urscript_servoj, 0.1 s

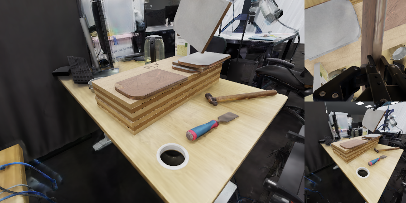R joints 7 -13 -16 -118 14 122 -2, 566 -44 419, 33 21 -92, 17 95 28, 15. Camera 164 513 357, 70 -51 -50, -61 -79 -4
servoj([0.1265, -0.2279, -0.2734, -2.0561, 0.2388, 2.1325, -0.0420])
rq_move(212)

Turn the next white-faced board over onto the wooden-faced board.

servoj([0.1711, -0.1264, -0.1981, -1.9325, 0.0970, 2.0164, 0.0004])
rq_move(255)
